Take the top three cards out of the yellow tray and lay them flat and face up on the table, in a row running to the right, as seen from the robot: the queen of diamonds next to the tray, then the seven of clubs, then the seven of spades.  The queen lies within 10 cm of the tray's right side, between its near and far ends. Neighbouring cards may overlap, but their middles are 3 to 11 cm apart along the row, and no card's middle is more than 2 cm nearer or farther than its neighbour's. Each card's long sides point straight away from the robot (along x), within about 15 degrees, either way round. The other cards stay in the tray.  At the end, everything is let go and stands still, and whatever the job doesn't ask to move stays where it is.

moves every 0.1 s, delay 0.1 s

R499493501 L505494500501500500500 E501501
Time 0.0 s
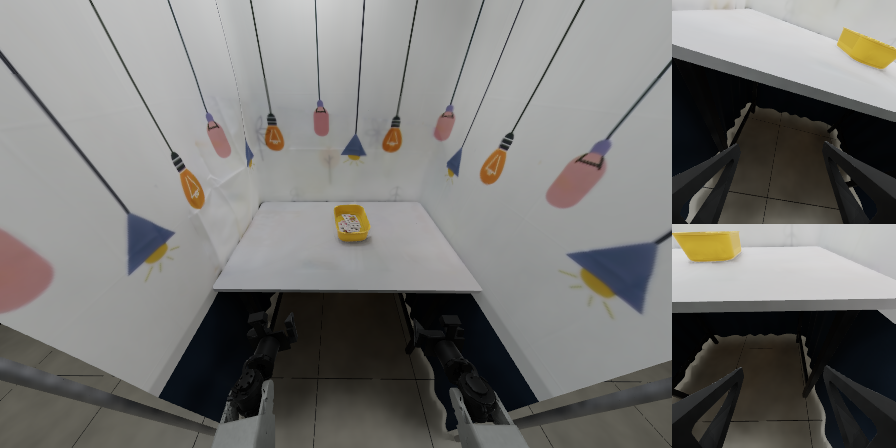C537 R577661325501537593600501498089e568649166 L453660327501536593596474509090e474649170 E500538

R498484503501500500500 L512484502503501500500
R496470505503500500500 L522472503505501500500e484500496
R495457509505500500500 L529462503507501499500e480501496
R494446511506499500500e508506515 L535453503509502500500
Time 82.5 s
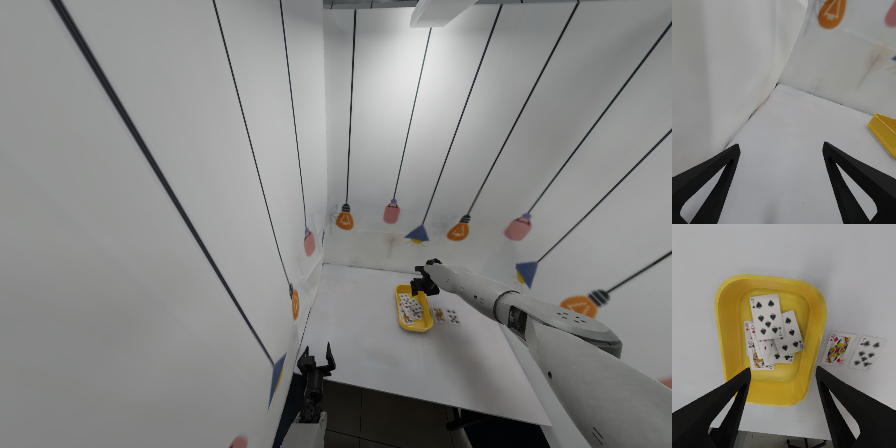C537 R603718385498600507600502499072e616601293 L482720328501515599596472503090e465655183 E500538

R487513504501499500500e515548487 L499505500e497536483
R502513504e517546485 L499502500e497533483
R505513504e515543486 Le498530485
R503514502e511539488 Le498526487
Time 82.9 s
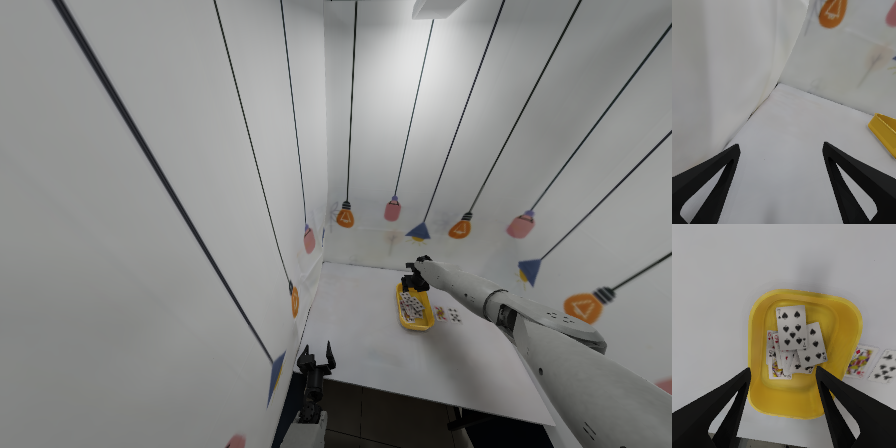C537 R596717387496600508600504502072e613603293 L482717328501515599596472503090e465654182 E500538

R499510503501500499500e510536487 L499502499e498522490
R499508504e508534487 L499502499e498517491
R499508503e506531488 Le498515492
R497510502501500500500e504531489 L500498501e499514493
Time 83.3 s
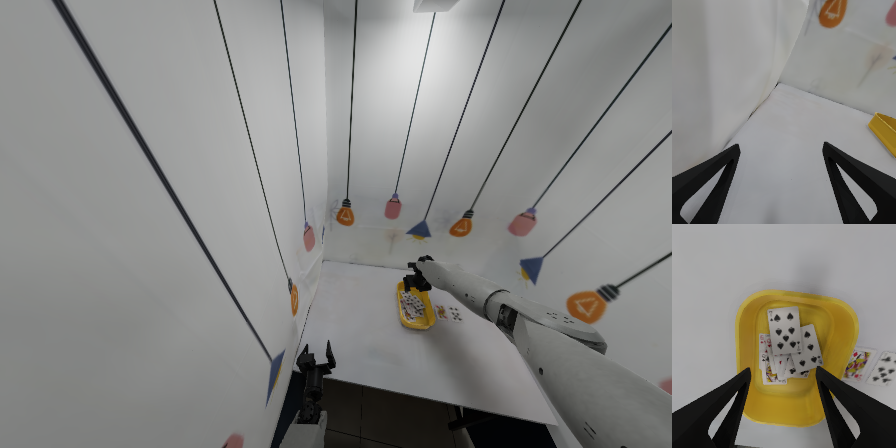C537 R598717388498600509600502501072e613603293 L482715328501515599596472503090e465654180 E500538

R496509501e506530488 Le499514493
R497508499e508526489 Le499514494
R499504500e509522491 L500503499e499513494
R498502501e510521491 L500502499e499513494
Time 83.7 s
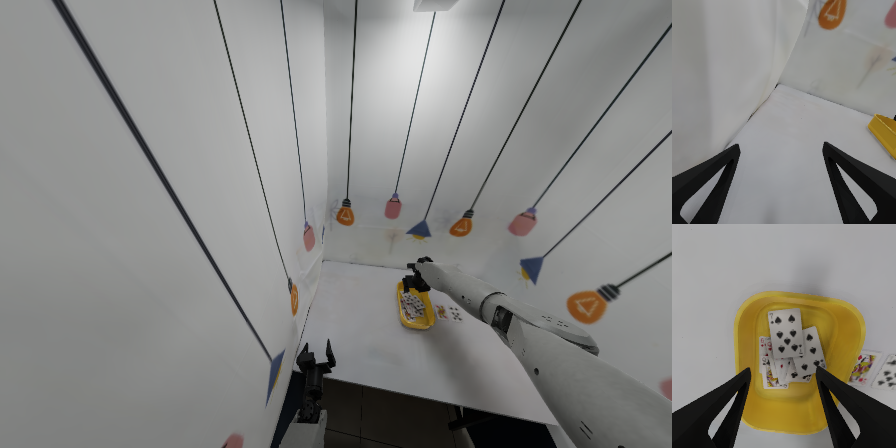C537 R598719388498600509600502500072e611606293 L482714329501515599596472503090e465654180 E500538

R498501502e511520491 Le499513494
R499501501e511521491 Le499513494
R499502501e511521490 Le499513495
R499502500e511521490 Le499513495
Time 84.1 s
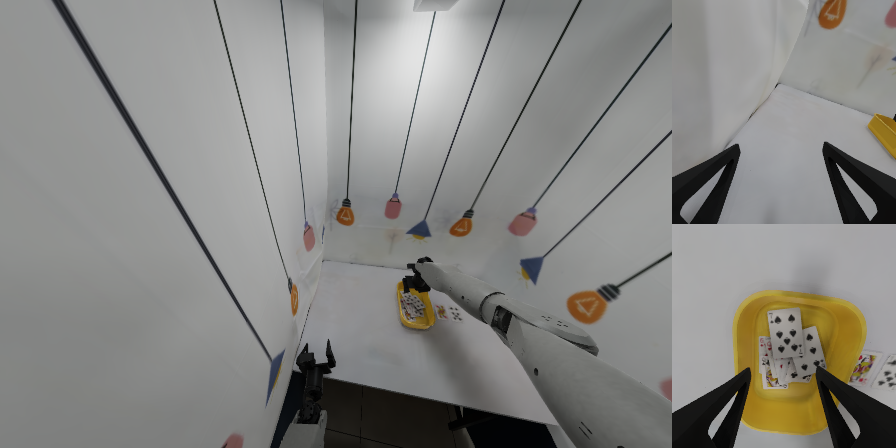C537 R598719388498600509600502500072e611606293 L482713328501515599596472503090e465654180 E500538

R498501500e511521490 Le499513495
Re512520490 Le499513495
Re512520490 Le499513495
Re512521490 Le499513495
Re511521490 Le499513495
Re511521490 Le499513495
R501506501498499500500
R501511503496498501500
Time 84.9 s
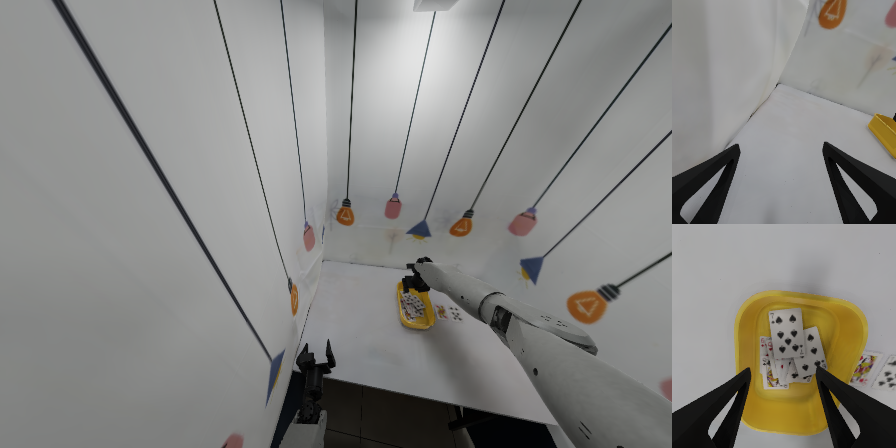C537 R597719388497600509600502501072e609606294 L482714328501515599596472503090e465654180 E500538

R501516507494496500500
R496516510495495501500
R494512510496495500500e406526518
R494514508497494500500e437529512 L500503500
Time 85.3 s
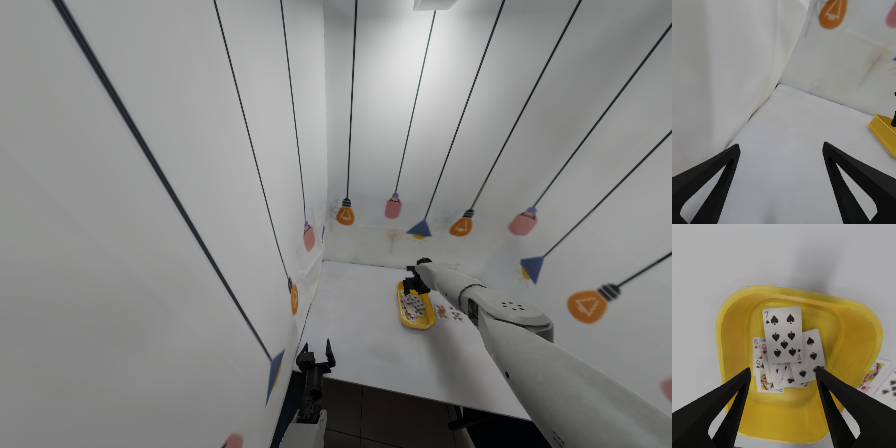C537 R599724388495600502600504505072e593605300 L482711329501515599596472503090e465654179 E500538

R496510506495496500500e448524511 L500507498
R498512504497496499500 L500506498
R496511504494499502500e487513512
R503507506496500499500e489510513
